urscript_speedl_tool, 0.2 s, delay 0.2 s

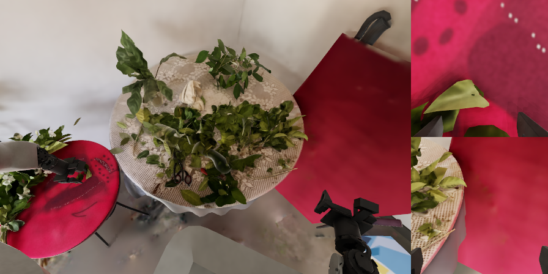R 437 598 157, 39 34 85, 91 -1 -41, 89. L -565 823 319, 33 94 0, -2 0 -100, 55. Base. Head 24 56. Camera 843, 1 84 55, 100 -1 0

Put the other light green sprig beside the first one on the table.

speedl(in_tool([0.000, 0.000, 0.000, 0.00, 0.00, 0.00]), a=5) # right
rq_move(3) # right
speedl(in_tool([0.090, -0.025, -0.237, 0.03, -0.02, -0.02]), a=5) # left
rq_move(94) # left
set_base([0.000, 0.000, 0.00])
set_head([0.00, 0.00])
